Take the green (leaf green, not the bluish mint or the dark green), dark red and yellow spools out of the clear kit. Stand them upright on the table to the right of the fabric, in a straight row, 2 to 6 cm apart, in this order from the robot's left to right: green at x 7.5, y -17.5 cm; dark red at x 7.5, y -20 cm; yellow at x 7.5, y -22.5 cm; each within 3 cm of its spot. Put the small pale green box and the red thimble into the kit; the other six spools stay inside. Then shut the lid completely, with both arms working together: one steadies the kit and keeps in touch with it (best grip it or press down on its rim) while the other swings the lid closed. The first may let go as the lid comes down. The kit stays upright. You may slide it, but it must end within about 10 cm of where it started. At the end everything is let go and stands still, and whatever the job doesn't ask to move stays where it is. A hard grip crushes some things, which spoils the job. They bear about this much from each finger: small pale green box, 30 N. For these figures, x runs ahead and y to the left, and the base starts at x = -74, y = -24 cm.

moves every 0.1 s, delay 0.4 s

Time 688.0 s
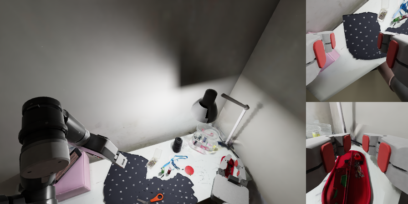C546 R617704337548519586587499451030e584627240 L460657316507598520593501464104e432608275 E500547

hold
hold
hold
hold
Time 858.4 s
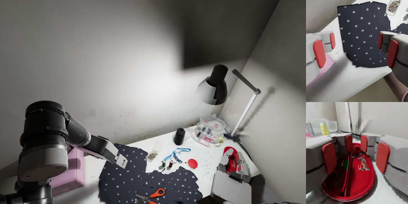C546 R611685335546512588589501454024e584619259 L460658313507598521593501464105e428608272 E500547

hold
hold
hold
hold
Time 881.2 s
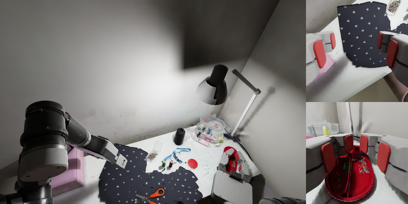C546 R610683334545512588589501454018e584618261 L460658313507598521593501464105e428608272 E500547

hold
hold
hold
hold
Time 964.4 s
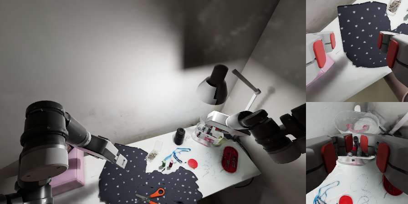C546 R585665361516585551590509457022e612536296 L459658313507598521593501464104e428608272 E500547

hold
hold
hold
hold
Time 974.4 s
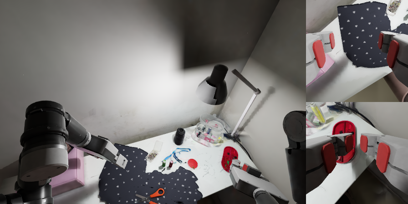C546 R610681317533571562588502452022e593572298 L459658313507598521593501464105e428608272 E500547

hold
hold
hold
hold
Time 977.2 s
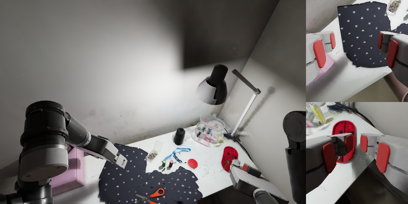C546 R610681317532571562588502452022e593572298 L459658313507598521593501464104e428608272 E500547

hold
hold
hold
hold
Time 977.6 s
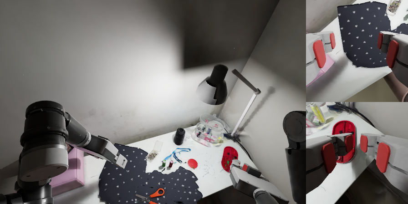C546 R610681317532571562588502452022e593572297 L459658313507598521593501464105e428608272 E500547

hold
hold
hold
hold
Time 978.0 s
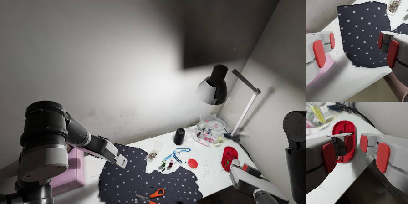C546 R610681317532571562588502452022e593572297 L459658313507598521593501464105e428608272 E500547

hold
hold
hold
hold
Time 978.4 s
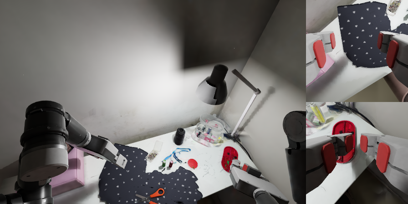C546 R610681317532571562588502452022e593572297 L459658313507598521593501464104e428608272 E500547

hold
hold
hold
hold
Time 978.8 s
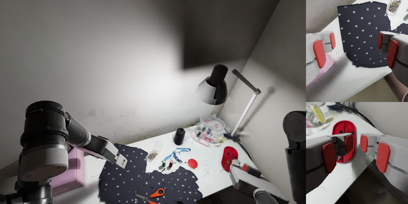C546 R610681317532571562588502452022e593572297 L459658313507598521593501464105e428608272 E500547

hold
hold
hold
hold
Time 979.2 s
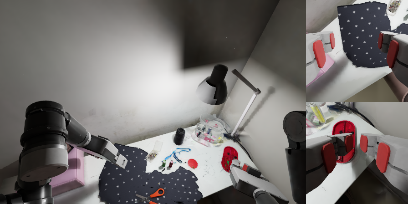C546 R610681317532571562588502452022e593572297 L459658313507598521593501464105e428608272 E500547

hold
hold
hold
hold
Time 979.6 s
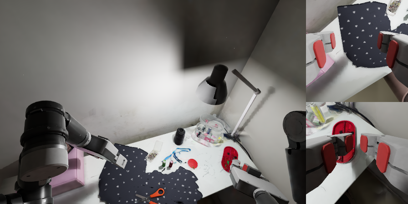C546 R610681317532571562588502452022e593572297 L459658313507598521593501464105e428608272 E500547

hold
hold
hold
hold
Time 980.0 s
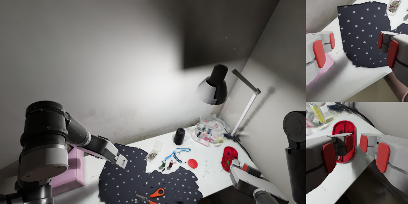C546 R610681317532571562588502452022e593572297 L459658313507598521593501464105e428608272 E500547

hold
hold
hold
hold
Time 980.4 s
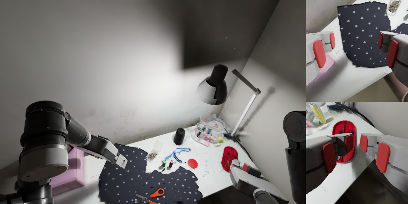C546 R610681317532571562588502452022e593572297 L459658313507598521593501464105e428608272 E500547

hold
hold
hold
hold
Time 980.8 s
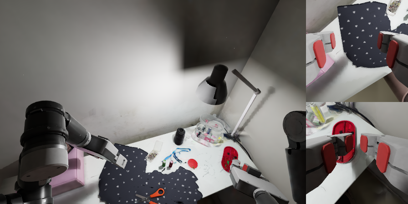C546 R610681317532571562588502452022e593572297 L459658313507598521593501464105e428608272 E500547

hold
hold
hold
hold
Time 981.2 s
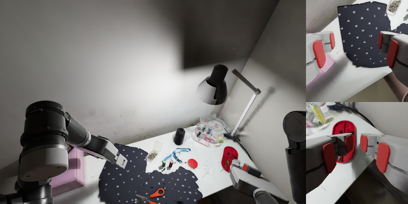C546 R610681317532571562588502452022e593572297 L459658313507598521593501464106e428608272 E500547

hold
hold
hold
hold
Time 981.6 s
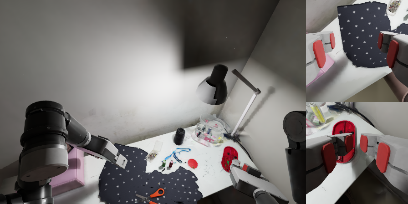C546 R610681317532571562588502452022e593572297 L459658313507598521593501464105e428608272 E500547

hold
hold
hold
hold
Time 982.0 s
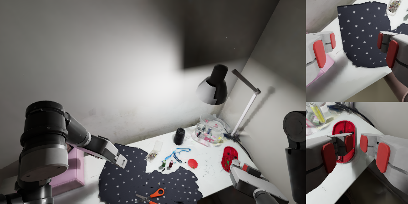C546 R610681317532571562588502452022e593572297 L459658313507598521593501464105e428608272 E500547

hold
hold
hold
hold
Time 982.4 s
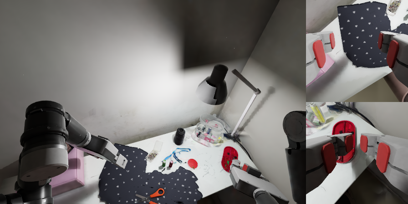C546 R610681317532571562588502452022e593572297 L459658313507598521593501464106e428608272 E500547

hold
hold
hold
hold
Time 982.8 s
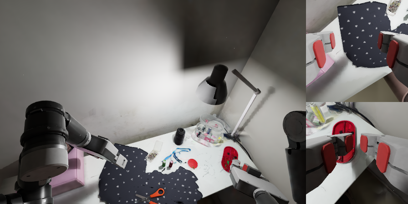C546 R610681317532571562588502452022e593572297 L459658313507598521593501464104e428608272 E500547

hold
hold
hold
hold
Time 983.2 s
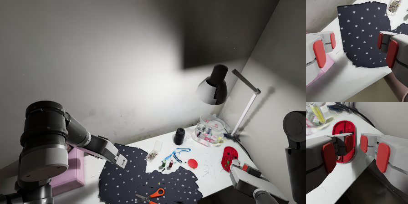C546 R610681317532571562588502452022e593572297 L459658313507598521593501464105e428608272 E500547

hold
hold
hold
hold
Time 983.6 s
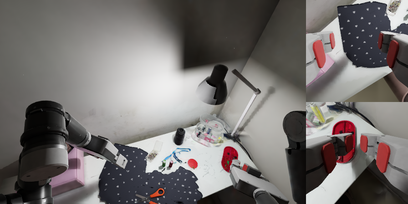C546 R610681317532571562588502452022e593572297 L459658313507598521593501464106e428608272 E500547

hold
R498505500
R497510500
R498510500
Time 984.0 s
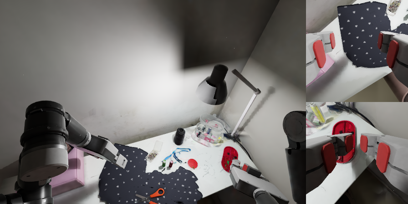C546 R610681317532571562588502452022e593572297 L459658313507598521593501464105e428608272 E500547

R499508500
R500504502
R502502504
R503501505
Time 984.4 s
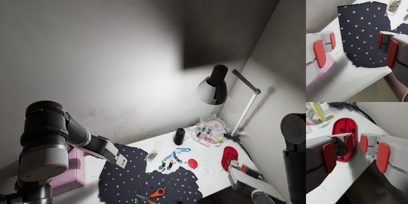C546 R609684317532571562588502452022e592574297 L459658313507598521593501464105e428608272 E500547

R503500505
R503499506
R503499506
R502498504
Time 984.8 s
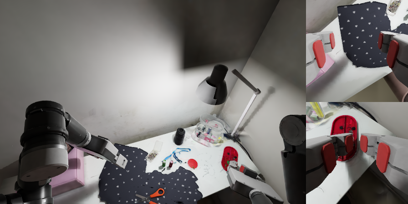C546 R609686318532572562588502452022e592575297 L459658313507598521593501464105e428608272 E500547

R501496502
R499492501
R497488502
R497489502
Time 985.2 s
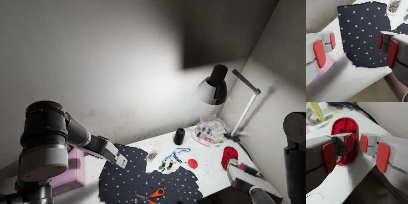C546 R610686320532571562588502452022e593572297 L459658313507598521593501464104e428608272 E500547

R496491503
R496490504
R498494502
hold
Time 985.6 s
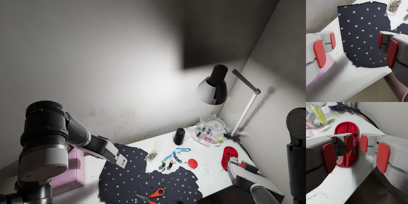C546 R610682321532571562588503453022e594569298 L459658313507598521593501464105e428608272 E500547

hold
hold
hold
hold
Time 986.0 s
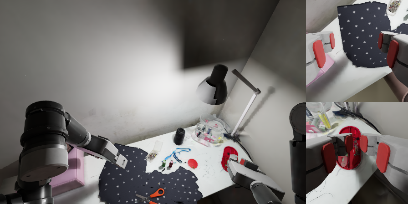C546 R609679322532571563588503453022e594566299 L459658313507598521593501464106e428608272 E500547

hold
hold
hold
hold
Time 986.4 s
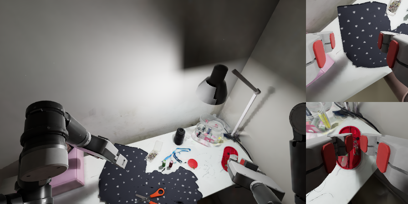C546 R609679322532571563588503453022e594566299 L459658313507598521593501464105e428608272 E500547

hold
hold
hold
hold
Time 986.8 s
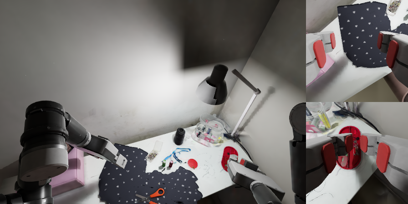C546 R609679322532571563588503453022e594566299 L459658313507598521593501464105e428608272 E500547

hold
hold
hold
hold
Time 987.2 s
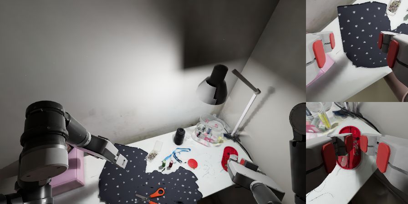C546 R609679322532571563588503453022e594566299 L459658313507598521593501464106e428608272 E500547

hold
hold
hold
hold
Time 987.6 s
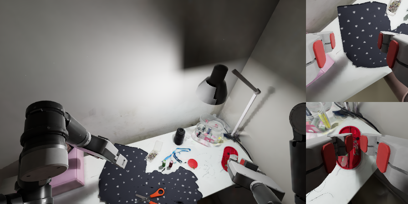C546 R609679322532571563588503453022e594566299 L459658313507598521593501464104e428608272 E500547

hold
hold
hold
hold
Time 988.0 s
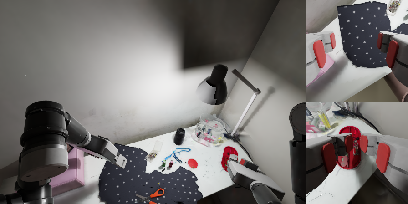C546 R609679322532571563588503453022e594566299 L459658313507598521593501464105e428608272 E500547

hold
hold
hold
hold
